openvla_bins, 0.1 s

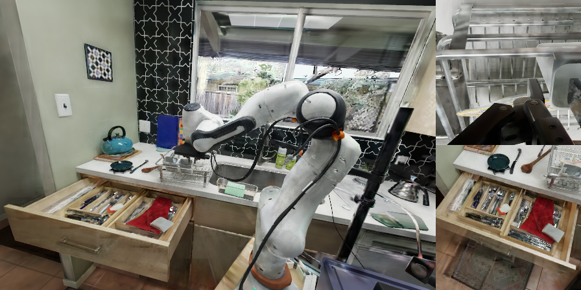R -141 87 887, -11 70 71, -99 -17 1, 28. Camera 529, 10 -95 -29

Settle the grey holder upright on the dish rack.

128 129 129 128 128 128 80
